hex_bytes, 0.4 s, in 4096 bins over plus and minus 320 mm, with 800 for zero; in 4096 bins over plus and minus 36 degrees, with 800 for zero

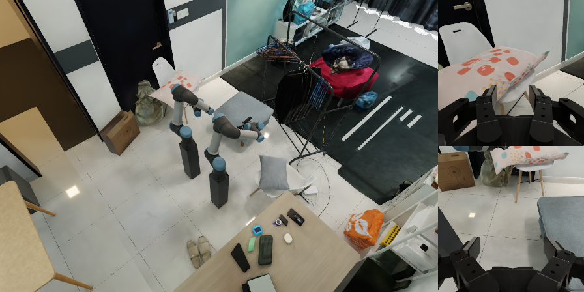R 224 1968 1739, -60 57 55, 68 1 73, 82. L -288 2028 2155, -22 24 94, 97 16 18, 43. Camera 2728, 0 80 60, 100 0 0

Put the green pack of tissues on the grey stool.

7A47F26ED71D7A892B07E8058037FF8008008007F5
